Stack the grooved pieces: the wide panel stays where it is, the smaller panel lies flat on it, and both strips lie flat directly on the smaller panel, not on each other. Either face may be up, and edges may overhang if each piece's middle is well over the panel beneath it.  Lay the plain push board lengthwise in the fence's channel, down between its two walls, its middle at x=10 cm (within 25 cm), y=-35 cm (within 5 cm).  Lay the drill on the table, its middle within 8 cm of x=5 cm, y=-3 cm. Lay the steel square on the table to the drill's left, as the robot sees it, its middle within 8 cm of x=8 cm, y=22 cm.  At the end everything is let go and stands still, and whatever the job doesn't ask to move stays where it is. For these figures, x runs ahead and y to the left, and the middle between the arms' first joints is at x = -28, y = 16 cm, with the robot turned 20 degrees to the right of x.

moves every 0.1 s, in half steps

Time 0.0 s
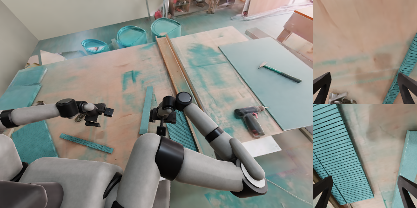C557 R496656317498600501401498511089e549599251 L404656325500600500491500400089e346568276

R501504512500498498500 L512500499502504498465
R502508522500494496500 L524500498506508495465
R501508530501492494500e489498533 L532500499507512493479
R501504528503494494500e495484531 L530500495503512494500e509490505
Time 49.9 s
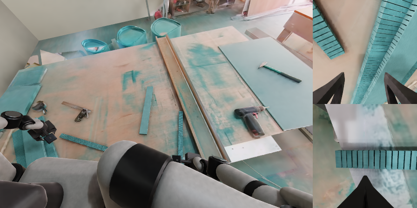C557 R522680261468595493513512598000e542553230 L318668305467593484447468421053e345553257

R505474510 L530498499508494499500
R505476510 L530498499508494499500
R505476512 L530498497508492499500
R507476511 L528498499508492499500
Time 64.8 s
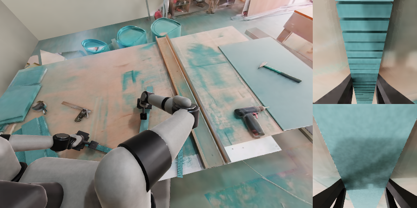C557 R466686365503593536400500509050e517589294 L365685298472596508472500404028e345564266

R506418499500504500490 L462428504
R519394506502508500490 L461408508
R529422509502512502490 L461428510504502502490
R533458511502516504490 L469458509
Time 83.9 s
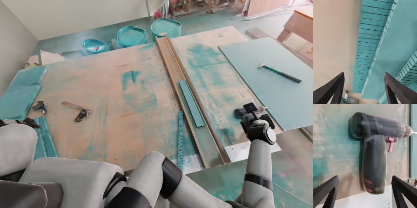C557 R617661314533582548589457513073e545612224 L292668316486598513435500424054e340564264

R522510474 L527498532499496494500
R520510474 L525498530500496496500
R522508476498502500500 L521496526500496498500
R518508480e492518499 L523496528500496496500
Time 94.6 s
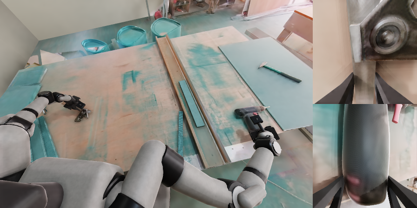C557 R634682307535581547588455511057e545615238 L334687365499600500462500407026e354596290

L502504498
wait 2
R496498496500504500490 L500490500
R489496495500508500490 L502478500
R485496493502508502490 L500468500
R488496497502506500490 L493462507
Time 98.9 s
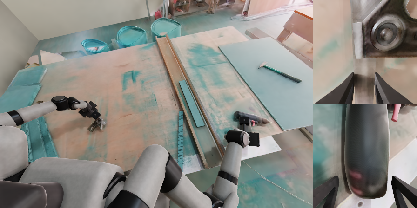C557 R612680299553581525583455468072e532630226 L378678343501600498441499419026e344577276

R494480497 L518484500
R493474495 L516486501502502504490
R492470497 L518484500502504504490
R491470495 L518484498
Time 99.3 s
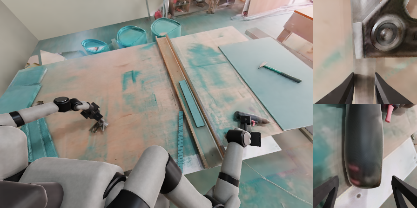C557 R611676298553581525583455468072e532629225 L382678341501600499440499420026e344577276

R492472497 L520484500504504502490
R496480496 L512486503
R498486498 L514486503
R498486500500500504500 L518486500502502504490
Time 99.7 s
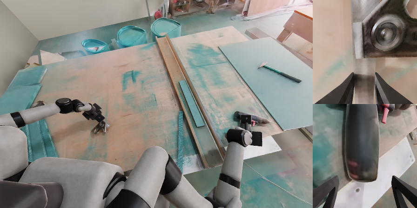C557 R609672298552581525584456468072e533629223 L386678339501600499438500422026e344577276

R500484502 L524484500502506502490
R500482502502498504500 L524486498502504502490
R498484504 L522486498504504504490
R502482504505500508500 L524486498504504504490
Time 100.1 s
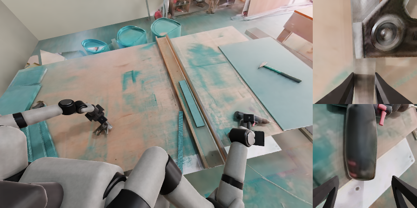C557 R609670298549583528586460467072e534628223 L391677336501600499435500424026e344578276

R503484508507500511500 L524486498502504502490
R509480507507500511500 L526486498
R509482507507500513500 L524486500502504504490
R509480507507500513500 L524486500504504504490
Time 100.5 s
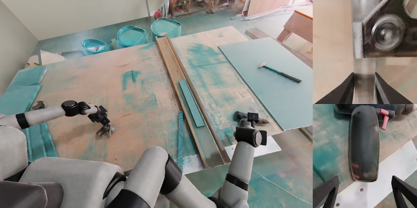C557 R609667300540586533589471466072e535626224 L396677334501600499433499425026e345579277

R511482509507500511507 L524488498504504502490
R511484511507498511507 L524488498502504502490
R511486511507498513505 L524486498502504502490
R513484513509500511500 L528486497
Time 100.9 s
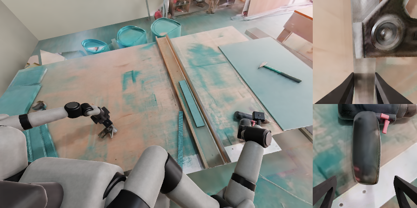C557 R611665301531587537592482465078e537623226 L402677331501600499431500427026e345580278

R513484513509500511500 L526488498504504502490
R511488513507500509500 L524488498504504502490
R513490511505500508500 L524488496502504502490
R509492515505498508500 L526488496502504504490
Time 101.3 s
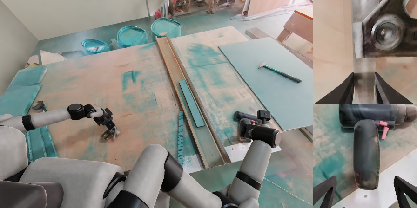C557 R613663303525587542593491464079e539622228 L407677329501600499429500429026e346581279

R509494513505498508500 L528488497502504504490
R505498514505498508500 L526486498502504502490
R505500512503500506500 L524486498504504502490
R505502510500500504500 L524488498504504502490
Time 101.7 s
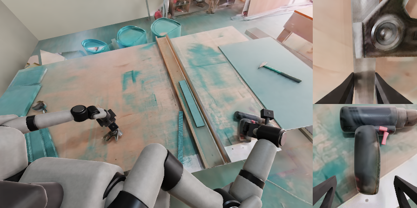C557 R614663305521587545593496463079e540620230 L412677326501600499427500432026e347583280

R505500510500498504500 L528490495
R505500510 L526490496502504502490
R505502510500498504500 L526490496
R505502510 L518502498
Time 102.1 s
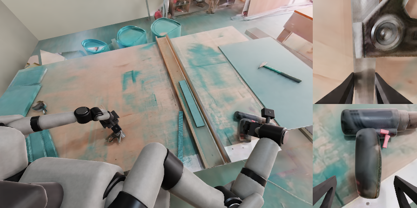C557 R615664306518587546593499464079e541619232 L417677324501600499425500434026e348586282

R507502507 L512512503502502502490
R505502510 L508520501e511508511
R505502508500500500500 L506522499e509506509
R505504506 L505516506
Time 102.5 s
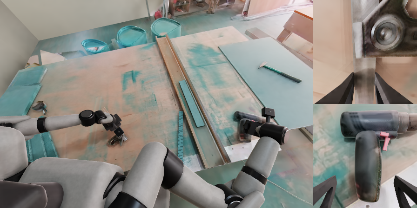C557 R615664308518587547593500464079e542618233 L419683322500600497424498435026e350589283

R507504505 L502508520506500499490
R505506506 L497514514
R504504502 L497508508
R506502503 L497506508
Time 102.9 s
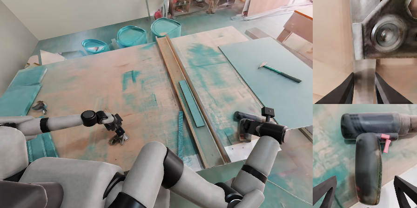C557 R616664309517587547593501465079e542618234 L419686323500600499425499434026e351590284

R506504503 L499508508
R506504501 L499508508
R506502499 L499500508
R506502499 L499496506
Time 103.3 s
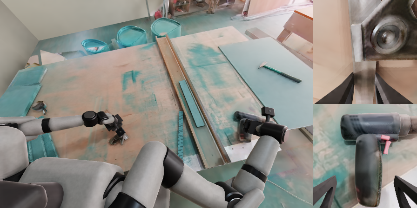C557 R616665309517586547594501465079e542618234 L419687323500600499425499434026e351591284

R506502499 L499496506502500500524
R506502499 L499496506502500500524
R504500500 L497496506502500502518
L497496506
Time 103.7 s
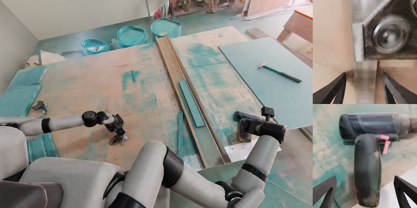C557 R616665309517587547593501464079e543618235 L419687323500600500425500434048e351591284

L498496504
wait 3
L498498500
L500492500
L500486502
L500484502
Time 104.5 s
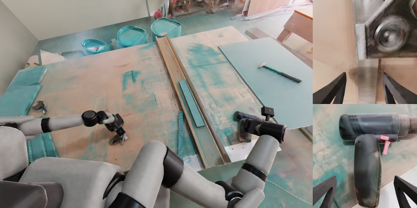C557 R616665309518587547593500464079e543618235 L420686324500600500424500435048e351591284

L496488500
L496490500
L498488498
L498492498
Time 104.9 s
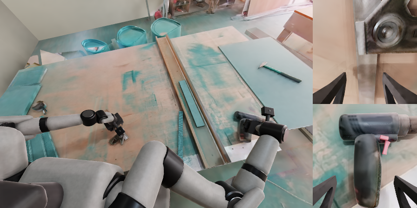C557 R616665309518587547593500464079e543618235 L420684324500600501424500435048e351589284

L498492500
L498492498
L498488500
L498488500
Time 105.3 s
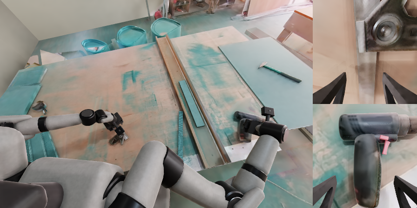C557 R616665309518587546593500464079e543618235 L420682324500600500424500435048e350588284

L498488500
L498488500
L498488500
L498490500
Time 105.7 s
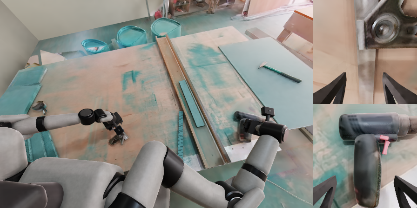C557 R616665309518587546593500464079e543618235 L420680324500600500424500435048e350587284

L498494500
L498498502
L498498500
hold
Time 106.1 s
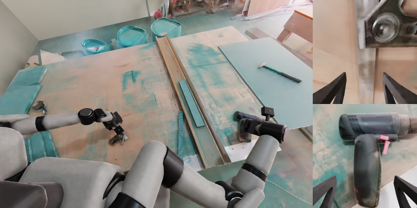C557 R616665309518587546593500464079e543618235 L420680324500600500424500435048e350587284

hold
hold
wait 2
L514484497502506500500
L528468493504510500500
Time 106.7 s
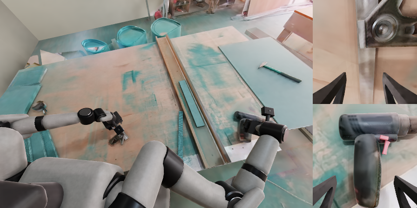C557 R616665309518587546593500464079e543618235 L421677323500600501423500436048e350586284

L549462491506516499500
L557468489508520501500
L573480485508522499500
L575490483508520499500
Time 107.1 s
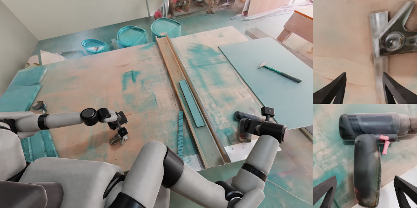C557 R616665309518587546593500464079e543618235 L432672321499600505416503446048e354587288

L575498483508518499500e542520538
L577500483506518499500e548518540
L575500491508520501500
L575500491510520501500
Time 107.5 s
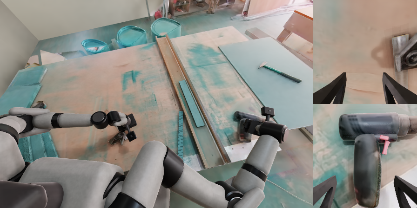C557 R616665309518587546593500464079e543618235 L447672317500600510410504457048e363592295

L575502483508520499500
L575502483506518499500
L575502485508518501500
L575502483508520499500
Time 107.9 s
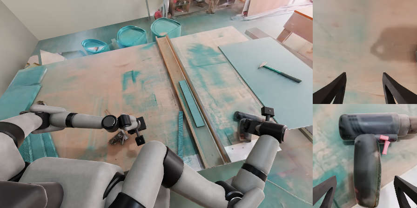C557 R616665309518587546593500464079e543618235 L461672314501599515405506469048e373597300

L577500481508520499500
L575502483508520501500e569504528
L576502479506520499500e573500527
L579498485508520499500
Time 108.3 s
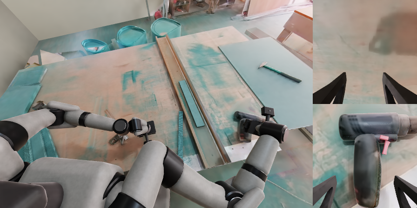C557 R616665309518587546593500464079e543618235 L475673311502598519402505482048e386599305

L579498487508520499500
L579500481506520499500
L576500479506520499500
L576502477508522499500e575494509
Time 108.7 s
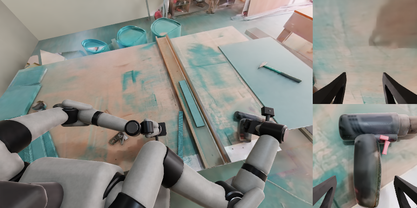C557 R616665309518587546593500464079e543618235 L489672309504597523400506493048e399600307

L576504473506522499500e577490507
L578498477506522499500
L579496483508520499500
L574500479506518499500
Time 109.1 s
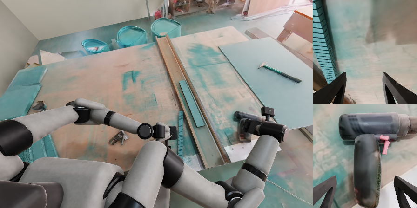C557 R616665309518587546593500464079e543618235 L503672305507596527400505505048e413599307

L564504478504514500500
L556506479502512498500e555496489
L546506482502508498500e547494490
L543506484502508500500
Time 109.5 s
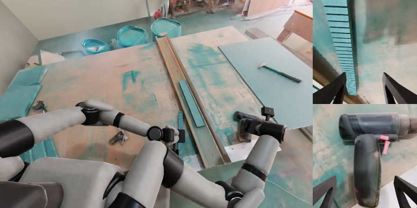C557 R616665309518587546593500464079e543618235 L513673303508595529401505511048e423599306

L527502491
L521504488
L521508486
L517506488
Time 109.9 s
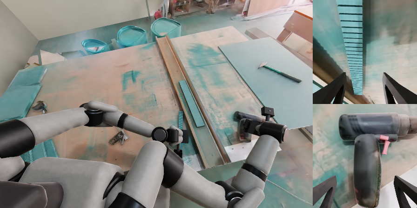C557 R616665309518587546593500464079e543618235 L517674302508595530401505512048e427599304

L517504488
L515506491
L513506491e514492497
L513504491e514490497
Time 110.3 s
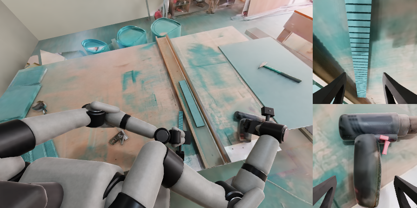C557 R616665309518587546593500464079e543618235 L519675301508596529401504512048e429599303

L514502495
L512502499
L512502495
L511502493
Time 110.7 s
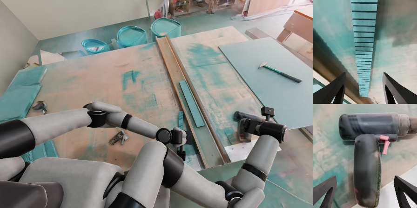C557 R616665309518587546593500464079e543618235 L521674301508595530401504513048e431598303

L511504493
L509504493
L507504493
L505504493
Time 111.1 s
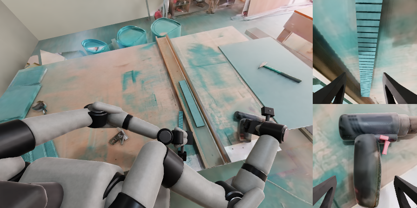C557 R616665309518587546593500464079e543618235 L521675301508595530401504512048e432599302

L504504496
L504502496
L504502496
L504502496
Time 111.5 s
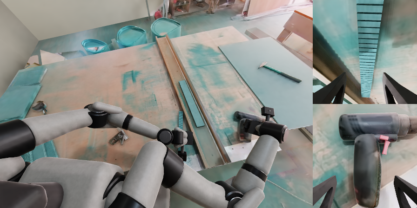C557 R616665309518587546593500464079e543618235 L522675300508595529401505512048e432599302

L502502498
hold
hold
hold
R504512502 L498508498
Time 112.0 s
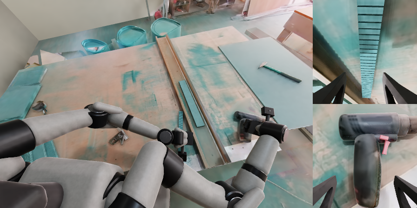C557 R617665309518587547593500464079e543618235 L522675300509595529401505513048e432599302

R506522503 L496516498
R506530503 L494520501
R506524503 L496516502
R502526504 L498514502
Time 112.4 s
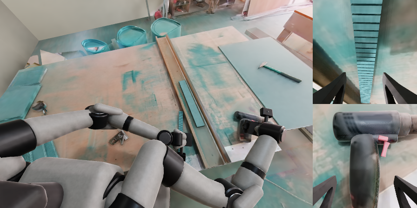C557 R618670310518587546594499465079e543618237 L521679300508595528401505513048e432600302

R503528506 L498514504
R501532508 L500512504
R501528506 L500510502
R501524506 L500510500
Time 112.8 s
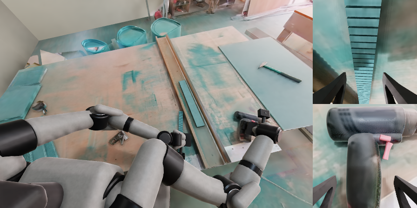C557 R619675311518587546594499465079e542618239 L520681300508595529401505513048e432602301

R501522506 L502510502
R498524504 L502510502
R498522504 L502508502
R498520504 L502506502
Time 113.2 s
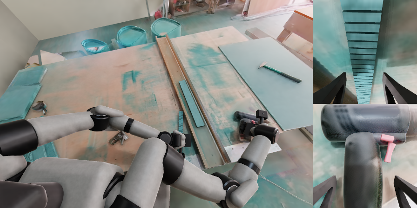C557 R619678312518587546593499465079e542618241 L520684300508595528401505513048e432603301

R498518504 L500506504
R498516504 L502506502
R498516504 L502506502
R496512502 Le494512499
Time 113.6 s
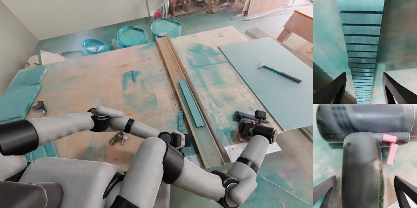C557 R620680313518587546593499464079e542618243 L521685300509595529401505513048e432603300

R496510502 L502502502e494514499
R498512502
R498516504 L496506502
R496516502 L496504504
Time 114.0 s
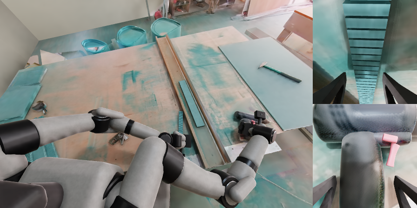C557 R620682313518587546593499464079e542618244 L521685300510595529401506514048e432605300

R496514504 L497504506
R498514502 L498504504
R498512502 L498506504
R496514504 L498504504500498500462
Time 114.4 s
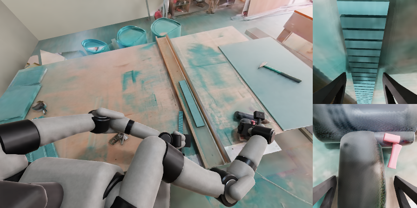C557 R620684313518587546593499464079e542618245 L521686300509595528401505513042e432606299

R496514504 L498502504500500500462
R496514502 L500500504500500500476
R496512502 L500500504502500500485
R496510502500502502465 L500500502502500500485
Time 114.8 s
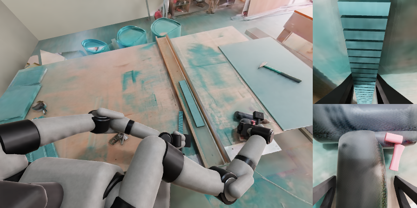C557 R620685314518587546593500464072e542618246 L521686300509595528401505513027e432606299

R496508502500502502465 L500500504502500500485
R496506500500500500478 L498500504
R496506500500500500486 L498500504e494510499
R498504500500500500486 Le496508498
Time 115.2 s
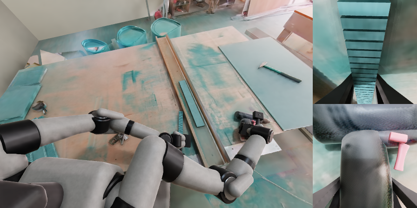C557 R620685314518587546593500464059e542618246 L521686300509595529401505513027e432606299

R498504498500500500486
R498504500
R498504498
R498504500
R498504498
R498504498
R498504498
R498506498
R498504498
R498486498 L488482505
R498466498 L479462508
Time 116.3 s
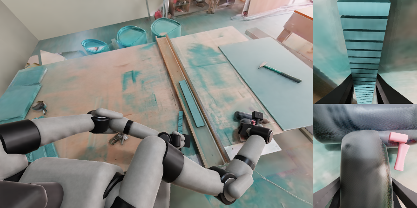C557 R619685313518587546593500464059e542619245 L520685300510595529401506514027e429606300

R498446502 L461440516
R503428508 L452430519
R507422515506498497490 L458452520500494502490
R508426519508498495490 L466482519500492502490
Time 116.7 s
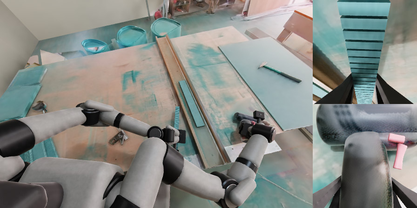C557 R617680311516589543593501463059e542619242 L513674303511595529401506515027e421600306

R504432520506498495490 L475492508498494502490
R504426526508496495490 L478490504e489478509
R509418529509496493490 L480486506e491474509
R513414529509496491490 L483484508
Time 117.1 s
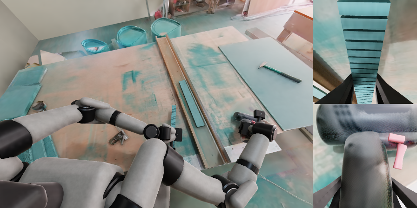C557 R615676311516589542593502462059e542619239 L508672305509595529401506513027e418597307

R511422527509496493490 L482488504
R499432528510494495490 L476492506500494502490
R490438527507492493490 L474494506498494500490
R487438529507490493490 L470494507498494500490
